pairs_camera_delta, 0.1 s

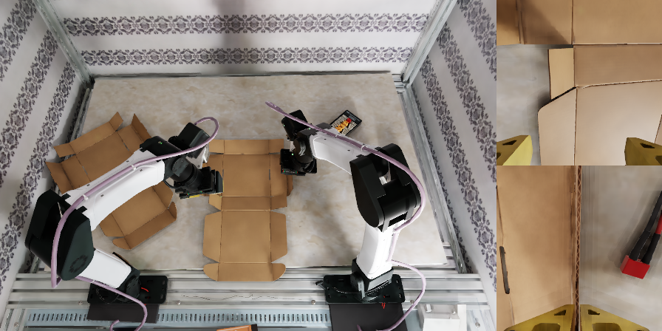R 129 18 1056, -13 34 93, 99 8 11, 1. L -110 70 937, 31 40 86, 95 -17 -27, 51. Camera 966, -2 -50 -87

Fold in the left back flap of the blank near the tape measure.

R: grip=-1 | L: position x=-4 y=+17 z=+33 rotation rx=-0.3 ry=+1.9 rz=-2.4 grip=-1
